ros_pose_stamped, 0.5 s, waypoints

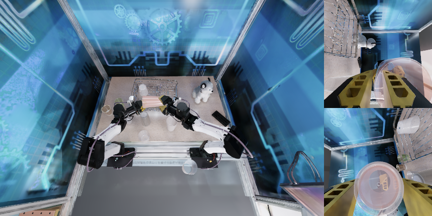R 277 14 275, 65 76 -8, -14 2 -99, 67. L 285 115 239, 52 -85 1, 0 1 100, 17. Camera -170 -1 953, 51 0 -86, 0 -100 0
right_pose: {position: {x: 0.2771, y: 0.0138, z: 0.2755}, orientation: {x: -0.673, y: 0.294, z: -0.197, w: 0.650}}
right_gripper: {position: 0.0665}
left_pose: {position: {x: 0.2849, y: 0.1151, z: 0.2394}, orientation: {x: 0.679, y: 0.191, z: 0.190, w: 0.683}}
left_gripper: {position: 0.0168}

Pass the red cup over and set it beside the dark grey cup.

right_pose: {position: {x: 0.2754, y: 0.0088, z: 0.2764}, orientation: {x: -0.676, y: 0.287, z: -0.201, w: 0.648}}
right_gripper: {position: 0.0261}
left_pose: {position: {x: 0.2794, y: 0.1372, z: 0.2373}, orientation: {x: 0.685, y: 0.191, z: 0.191, w: 0.677}}
left_gripper: {position: 0.0420}
